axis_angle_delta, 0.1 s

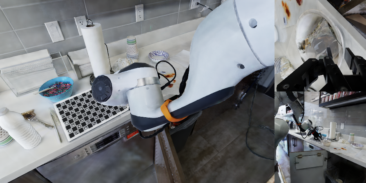R 610 260 64, 42 -58 -70, -42 56 -71, 29. Camera 178 514 530, 66 -36 -65, -52 -86 -5

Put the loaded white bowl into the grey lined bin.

position: 1.2 -0.8 -2.0; rotation: 0.07 -0.70 0.71 1.0; gripper: 2.9
